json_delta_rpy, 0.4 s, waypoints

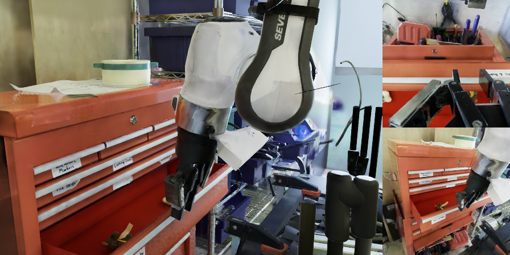R 451 151 127, 24 -2 -97, -9 99 -5, 30. Camera 109 651 418, 53 -82 -22, -84 -54 0

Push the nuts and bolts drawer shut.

{"arm": {"position": {"x": -10.8, "y": -6.1, "z": -44.1}, "rotation": {"roll": 2.9, "pitch": -1.9, "yaw": 1.0}}}
